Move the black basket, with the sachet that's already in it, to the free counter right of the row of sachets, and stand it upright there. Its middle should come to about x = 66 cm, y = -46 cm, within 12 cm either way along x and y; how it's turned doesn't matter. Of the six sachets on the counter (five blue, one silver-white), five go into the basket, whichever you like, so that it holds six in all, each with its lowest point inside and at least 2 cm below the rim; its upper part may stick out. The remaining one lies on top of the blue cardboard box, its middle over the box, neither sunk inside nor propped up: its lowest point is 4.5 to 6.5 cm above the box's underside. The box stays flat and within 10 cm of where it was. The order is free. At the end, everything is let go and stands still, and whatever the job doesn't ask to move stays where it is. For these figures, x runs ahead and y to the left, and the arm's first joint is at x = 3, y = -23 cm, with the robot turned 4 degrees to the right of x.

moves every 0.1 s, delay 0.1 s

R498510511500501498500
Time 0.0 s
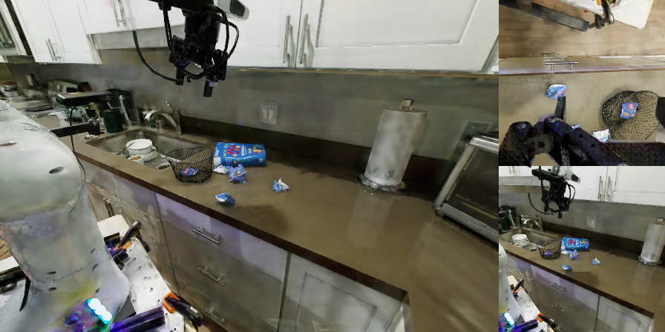C527 R463516384473596501417476550087e399452298

R497520522500501497500
R496523525500501497500
R497522524500502497500
R498520524500502497500
R495522525500501496500
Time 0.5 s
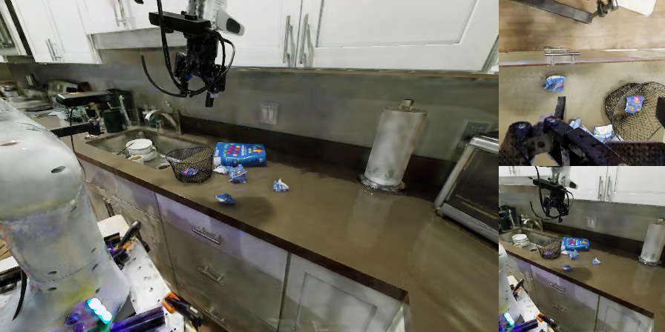C527 R462525394478597501417480552087e401451301

R497524526500502497500
R497522526500502497500
R496521524500501497500
R496522526500501496500
R497523525500502496500
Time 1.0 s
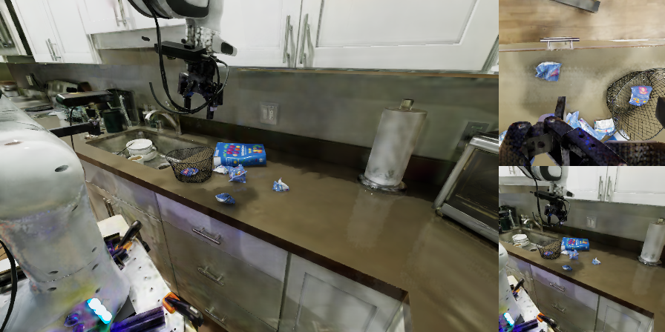C527 R459537408484599501417486554087e405449309

R497522524499502497500
R497523525499502497500
R497522526500502496500
R496521524500501496500
R495523524500501496500
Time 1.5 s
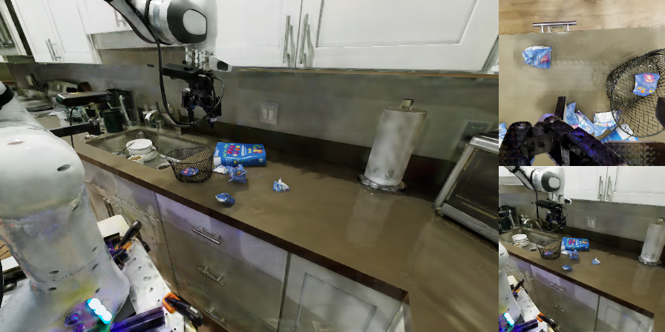C527 R458548419489599501418491556087e409448318

R497524524500502496500
R496523524500502496500
R495521520499501497500
R497516516500501497500
R497513514
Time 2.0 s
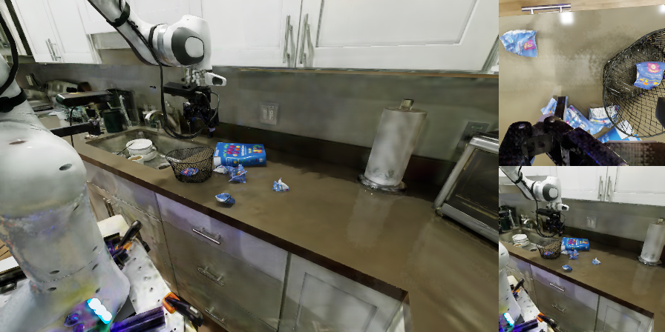C527 R455560431496600500419496558087e415448328

R498508509
R499506507499501499500
R499506507
R497508508500500498500
R498507507
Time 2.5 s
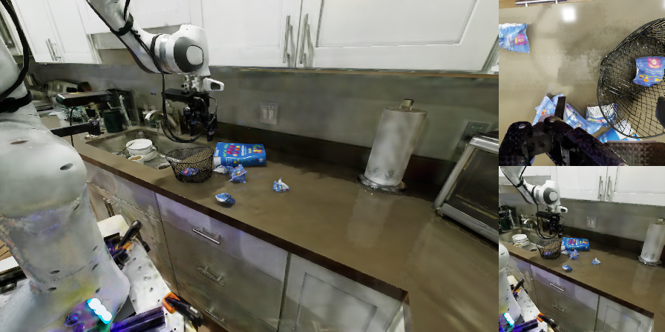C527 R454564434497600500419498559087e417449332

R499505505
R499505505500501499500
R499506506
R498505505
R499503503
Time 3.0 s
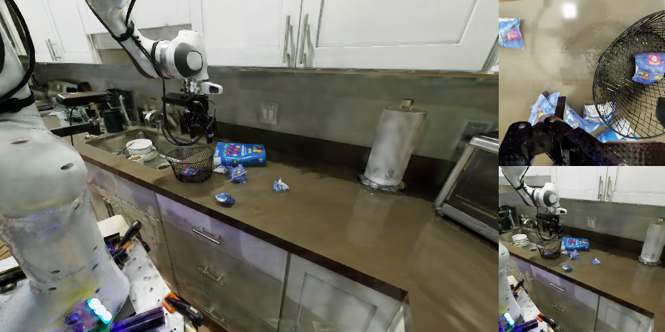C527 R453567437499600500419499559087e418449334

hold
hold
hold
R506510502503499504460
R511521503507498509460
R514531502509497514461
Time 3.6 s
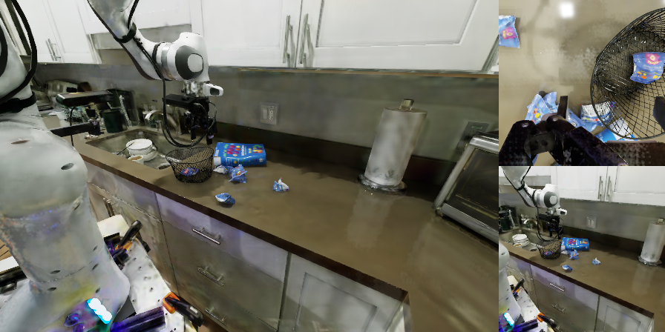C527 R454569438496600503419495558079e420450336

R512532502510496514471
R503530505506497508480
R499531505503499502489
R494526505
R495520504
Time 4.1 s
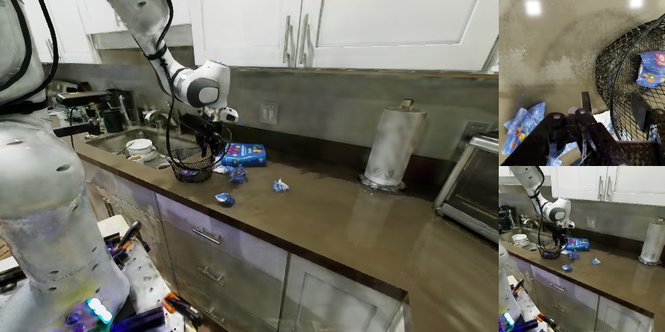C527 R457587439481597513419477553045e428453344

R499509501500501500460
R499503501500500500460
R499499500500500500460
R500499500500500500467
R500500499500500500476
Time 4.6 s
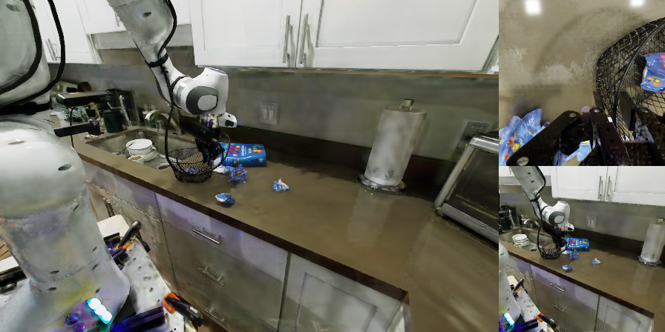C527 R457590440481597513419477554019e429454347

R500500499500500500486
R501487499500500500495
R502475499500500500495
R511461493500500501495
R519459487
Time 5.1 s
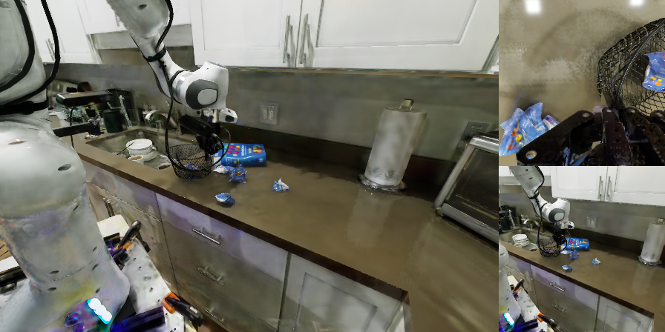C527 R457583439481597513419477554004e427452343

R529462482
R531464481
R518479489
R505493497
R496504503
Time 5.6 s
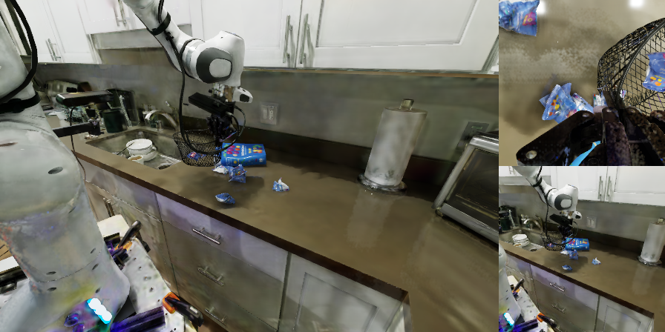C527 R469567432481597513419477554004e423450334

R499502503
hold
hold
hold
hold
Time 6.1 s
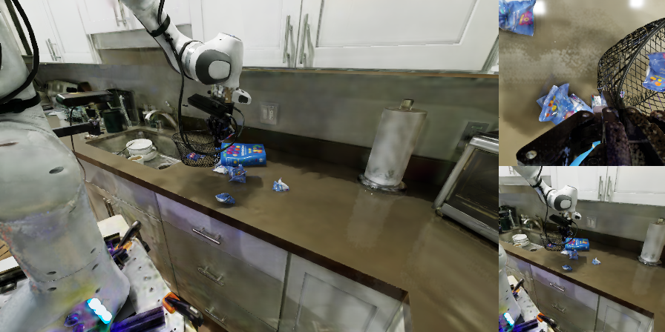C527 R469568432481597513419477554004e423450334

hold
R511500490500505500495
R523500480500511500495
R527500476500512500495
R524501479500511499495
R522501482500512499495
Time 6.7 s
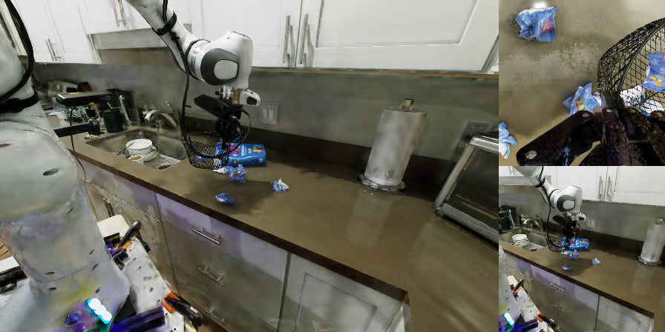C527 R478568424483597515429477566004e423449331

R527501478500512499495
R527500476500512500495
R527500478500512500495
R526501478500512500495
R527501478500512499495
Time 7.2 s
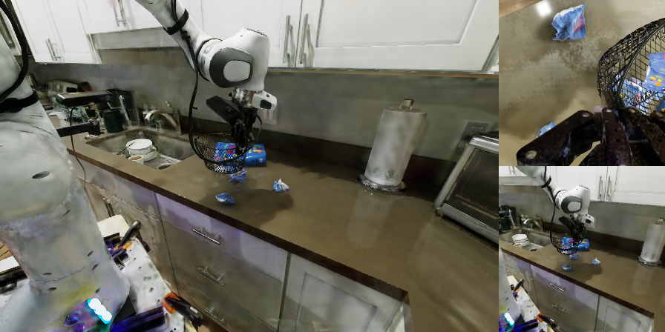C527 R492568413486597518445477581004e424449329

R527501478500512499495
R526500478500512499495
R526501477500512500495
R527501477500513500495
R527501478500512499495
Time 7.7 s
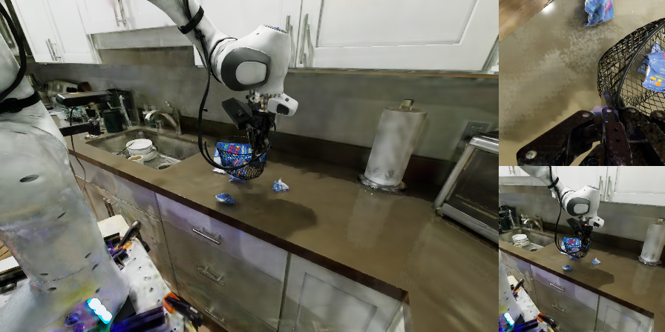C527 R505568402491597521463477590004e425449327

R528501479500512499495
R528501479500512500495
R528501478500512500495
R528501478500512500495
R527501479500513500495
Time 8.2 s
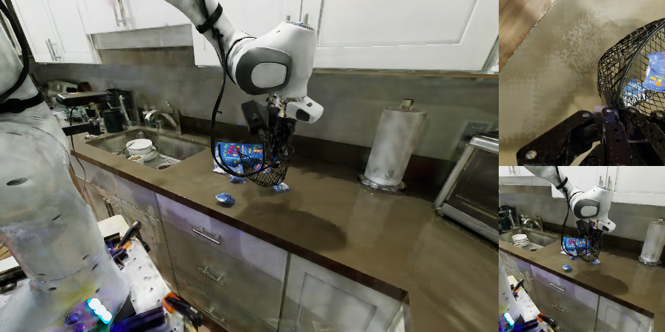C527 R519568390496597523484477596004e428449326

R528501479499512500495
R528502479499512499495
R528503479500513499495
R528503479500513499495
R527509480500512500495
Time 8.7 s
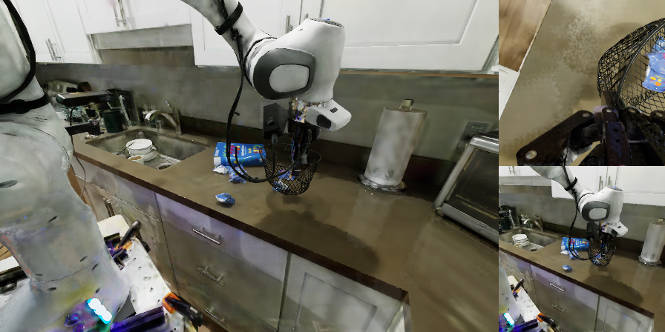C527 R533568378502597523507477597004e433450327

R527515483500511500495
R526519484500511500495
R523523487500507500495
R518523491
R514523494
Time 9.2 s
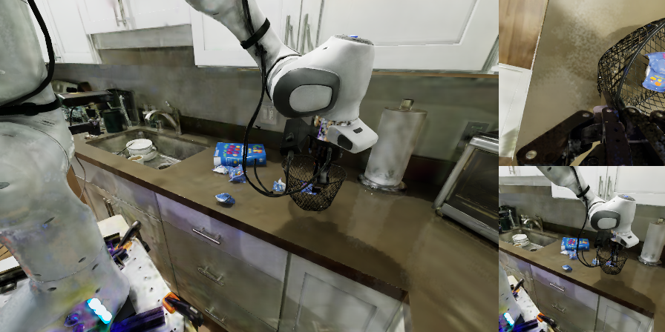C527 R546578369505597522523478595004e443453330

R512518495
R507508498
R505508499
R504510499
R505513499
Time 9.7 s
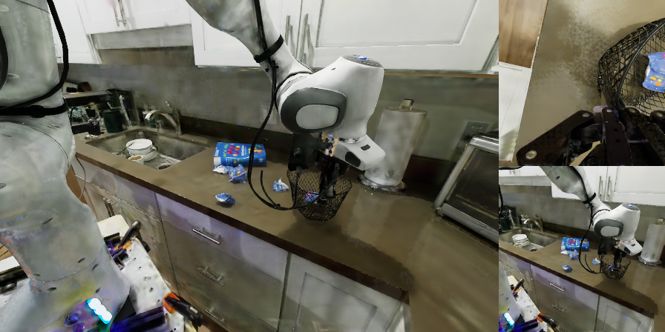C527 R549584367505597522523478595004e449456333

R505510500
R504506500
R503506499
R504508499
R504508501
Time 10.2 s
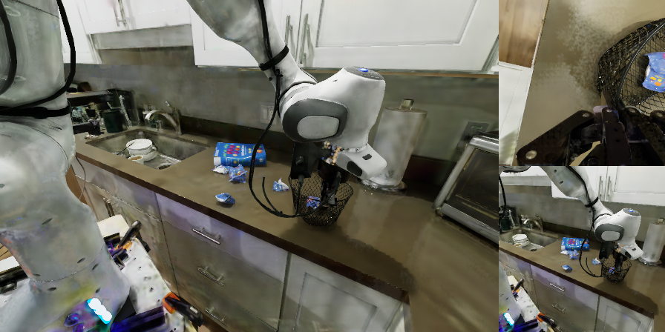C527 R551588366505597522523478595004e451458334

R503505501500500499538
R501502500500500499538
R500501500500500500536
R499502500500500500527
R500502500500500500518
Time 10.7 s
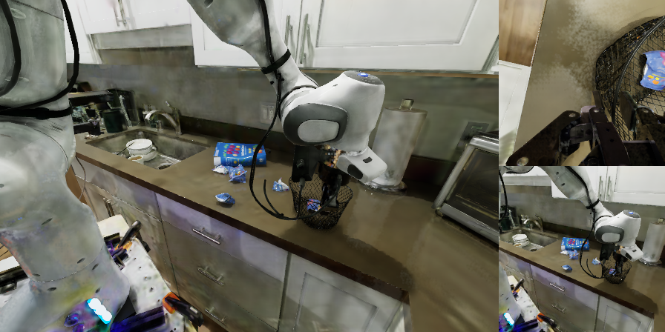C527 R551589367505597522523478595028e453458335

R500501500500500500509
hold
hold
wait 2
R499487498
R498474495
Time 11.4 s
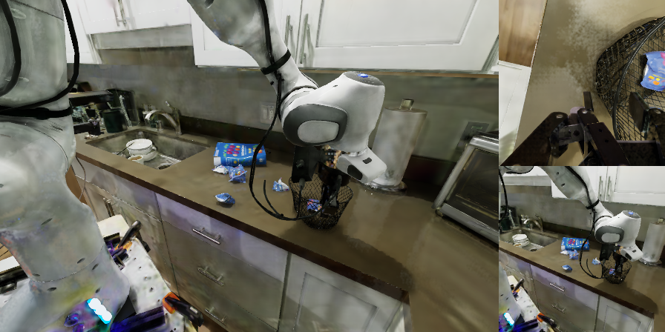C527 R551589367505597522523477595042e452458334

R489465501500503501540
R481468509499506502540
R477485522497508501540
R477496526497509501534
R479501524497509501525
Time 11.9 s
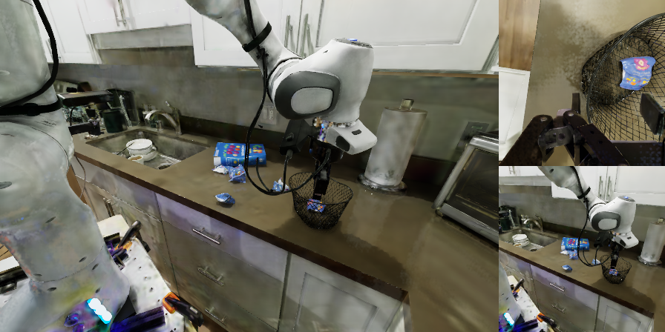C527 R545577372506598521532479592067e442453331

R479499524498509501516
R478497525498510502508
R478499525498509502500
R479500525497509501500
R479499525498509501500
